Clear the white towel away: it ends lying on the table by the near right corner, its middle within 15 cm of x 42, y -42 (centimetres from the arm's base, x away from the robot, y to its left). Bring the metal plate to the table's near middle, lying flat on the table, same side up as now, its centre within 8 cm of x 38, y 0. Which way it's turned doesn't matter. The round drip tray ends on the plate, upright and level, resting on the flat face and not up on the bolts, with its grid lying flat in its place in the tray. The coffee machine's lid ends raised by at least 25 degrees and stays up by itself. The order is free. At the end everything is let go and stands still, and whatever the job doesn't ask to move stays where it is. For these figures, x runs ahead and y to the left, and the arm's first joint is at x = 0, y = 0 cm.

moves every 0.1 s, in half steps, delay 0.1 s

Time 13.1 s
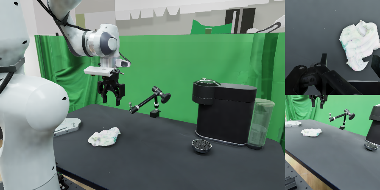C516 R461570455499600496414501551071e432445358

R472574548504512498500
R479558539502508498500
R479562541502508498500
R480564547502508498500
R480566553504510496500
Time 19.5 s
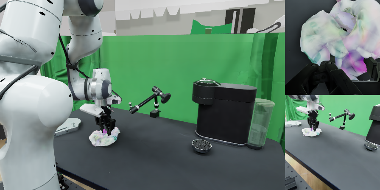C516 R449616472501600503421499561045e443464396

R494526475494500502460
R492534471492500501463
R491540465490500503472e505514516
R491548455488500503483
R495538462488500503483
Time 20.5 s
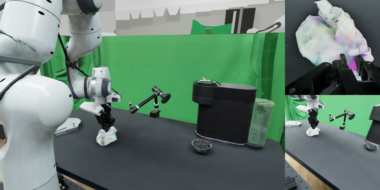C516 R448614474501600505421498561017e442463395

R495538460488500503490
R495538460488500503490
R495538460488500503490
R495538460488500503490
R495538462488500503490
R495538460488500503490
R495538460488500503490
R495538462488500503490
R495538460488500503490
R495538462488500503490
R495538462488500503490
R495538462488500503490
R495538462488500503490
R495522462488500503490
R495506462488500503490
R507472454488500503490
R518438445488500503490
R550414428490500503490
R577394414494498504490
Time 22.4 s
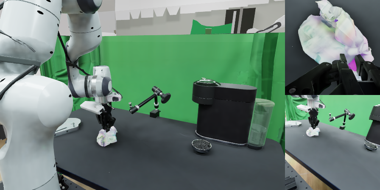C516 R450612472501600502421500562017e443462393

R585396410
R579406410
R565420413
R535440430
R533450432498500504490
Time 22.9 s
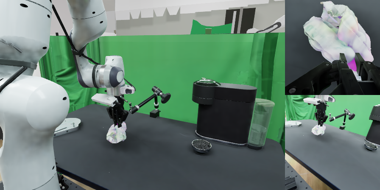C516 R468600462502600501422501562014e445454381

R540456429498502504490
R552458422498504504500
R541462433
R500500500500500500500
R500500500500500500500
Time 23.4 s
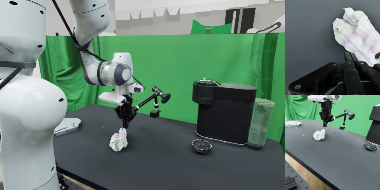C516 R478597453502600500424501565000e445452375

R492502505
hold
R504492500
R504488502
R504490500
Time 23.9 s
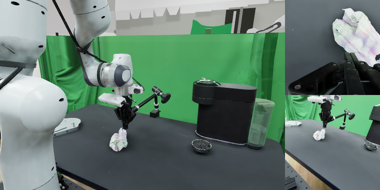C516 R477598454502600500424501565000e445452376

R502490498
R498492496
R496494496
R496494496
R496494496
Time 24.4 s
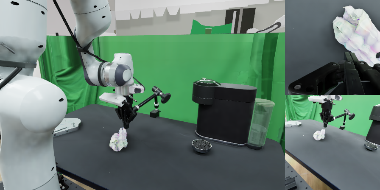C516 R478597454502600501424501565000e445452376

R496494496
R496496494
R496498494
R498500494
R498500494
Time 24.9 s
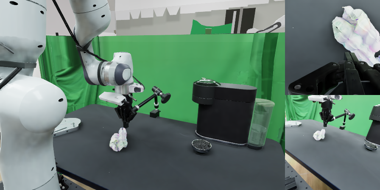C516 R478597454502600501424501565000e445452375

R498502496
R498502496
hold
hold
hold
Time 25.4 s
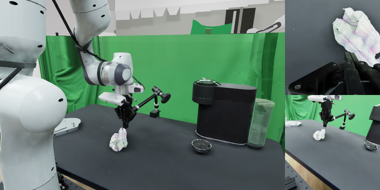C516 R478597454502600500424501565000e445452375

hold
hold
R500500504500494500540
R497502508500490500540
R495504516500476500540
R492508523500466500540
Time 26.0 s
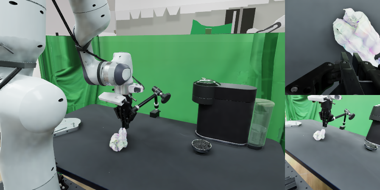C516 R477597454502600500422501563011e445452375

R492512531500456502540
R493516540500452502540
R495520546500448502540
R494524550498446504535
R494526550498450504527
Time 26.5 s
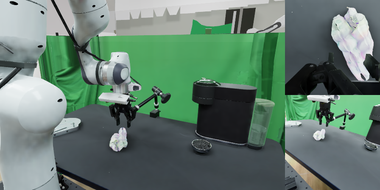C516 R474597457502600501407502536055e445452376

R495528546498456504519
R497526542498462504511
R500522532498476504500
R502520530498478502500
R502520530498476502500
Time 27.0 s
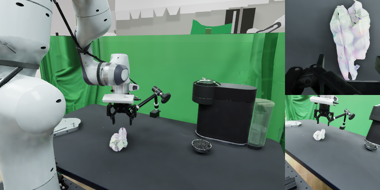C516 R473598461501600501401501513079e447454379

R498520532498474502500
R497520534498474504500
R500520530498482504500
R502518524498490504500
R504516520
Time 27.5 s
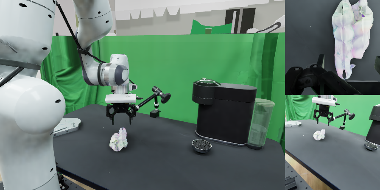C516 R472599464501600501400501497079e448455381

R505516516
R503514516
R503514516
R503512516
R503510512
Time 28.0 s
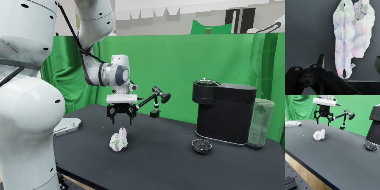C516 R472600465500600500400500496079e449456382

R502506506
hold
hold
R498496498
R498496498
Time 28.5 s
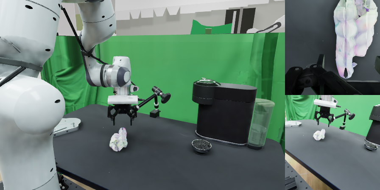C516 R472602467499600500400499496079e451457384

R500496496
R500496496
R500496496
R500496496
R500496496
R500496496
R498502494504500498506
R494508494508500499506
R487522487520498500500
R481534485530496500500
R476544478536496503500
R474550476538496503500
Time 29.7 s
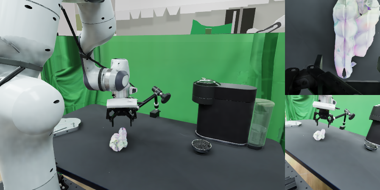C516 R471604466500600508400500494084e452458384

R479550482530498504500
R487552491520500504500
R492550503512502503500
R495546514510502501500
R497542516508502501500
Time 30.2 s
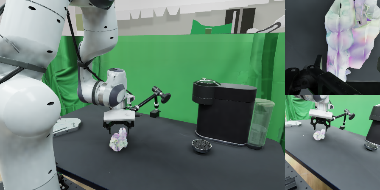C516 R468612463498598521400500491084e456460385

R501534514506502500500
R503530516
R507528519
R507530519
R507532519
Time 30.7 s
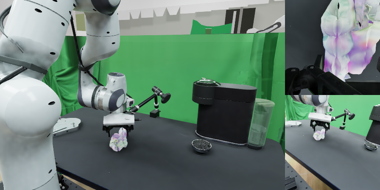C516 R467616463497597522400499491084e458463388

R505534518
R505530516
R505524516
R507520515
R507516513
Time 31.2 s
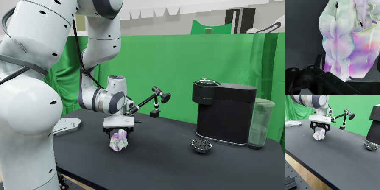C516 R467619464497597522400499491084e459465390

R507514513
R507514511
R503514508
R502510506
R502506504
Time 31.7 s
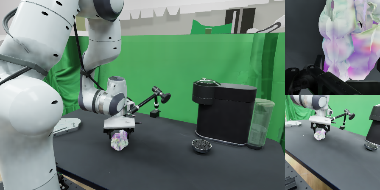C516 R468620465497597524400499492084e459466392

hold
hold
R500496500
R500496498
R498496498
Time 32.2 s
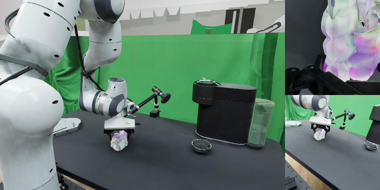C516 R468621466498597524400500492084e459467393

R498496498
R498496498
R498496498
R498496498
R498496498
R498496498500500500460
R498496498500500500460
R498496498500500500460
R498498498500500500460
R496504494498500500460
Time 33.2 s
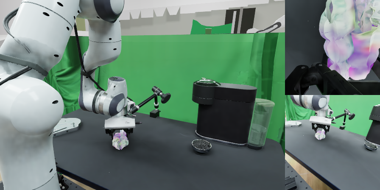C516 R468620467498597525400500492067e459466392

R495508490498500502460
R495508490496500502460
R495510490496500502460
R495512490
R495514490496502502460
